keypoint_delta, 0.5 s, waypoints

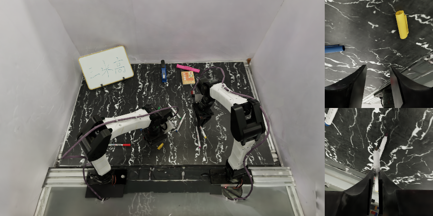R 170 883 424, -25 95 -17, 92 28 25, 9. L -97 900 335, 0 100 -1, 48 -1 -88, 38. Camera 954, -3 86 51, 100 3 0

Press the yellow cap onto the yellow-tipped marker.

R565492480450436424418447429 L557500496518500509481499492
